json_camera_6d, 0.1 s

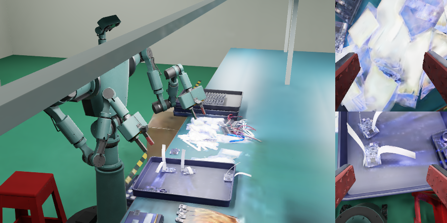R -86 147 1694, 60 80 5, -34 31 -89, 67. L 177 18 2196, 39 91 15, -79 42 -46, 56. Camera 852, 0 -94 -34
{"right": {"position": [-0.086, 0.147, 1.694], "rotation": [0.724, -0.513, -0.460, -0.345, 0.309, -0.886], "gripper": 0.067}, "left": {"position": [0.177, 0.018, 2.196], "rotation": [0.477, -0.064, -0.877, -0.785, 0.417, -0.458], "gripper": 0.056}}

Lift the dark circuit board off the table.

{"right": {"position": [-0.063, 0.131, 1.739], "rotation": [0.773, -0.440, -0.458, -0.344, 0.317, -0.884], "gripper": 0.062}, "left": {"position": [0.171, 0.029, 2.169], "rotation": [0.482, 0.030, -0.876, -0.825, 0.350, -0.443], "gripper": 0.052}}
